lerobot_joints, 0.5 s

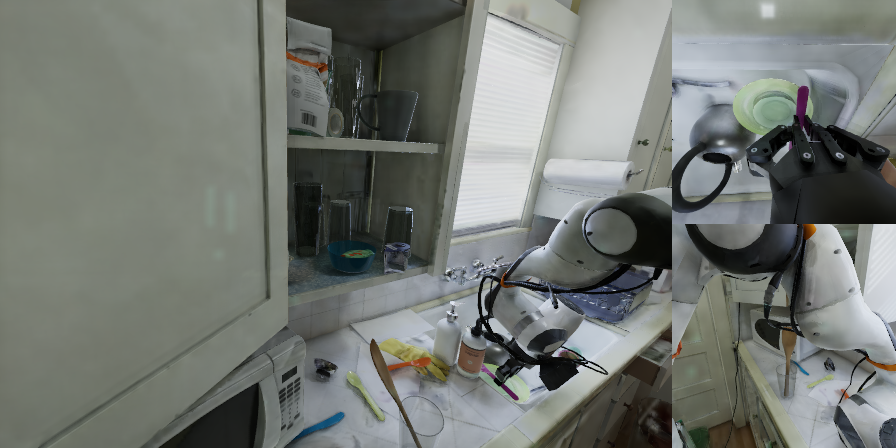R joints -31 33 -11 -128 78 164 -97, 378 -394 145, 30 -6 -95, 31 95 4, 15. Camera 298 494 825, 65 -71 -27, -73 -68 5
{"j1.pos": -30.7, "j2.pos": 32.8, "j3.pos": -11.1, "j4.pos": -127.7, "j5.pos": 78.4, "j6.pos": 164.4, "j7.pos": -96.6, "grip.pos": 17}

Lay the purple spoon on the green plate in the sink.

{"j1.pos": -31.9, "j2.pos": 35.7, "j3.pos": -10.2, "j4.pos": -124.8, "j5.pos": 80.1, "j6.pos": 164.8, "j7.pos": -98.5, "grip.pos": 0}
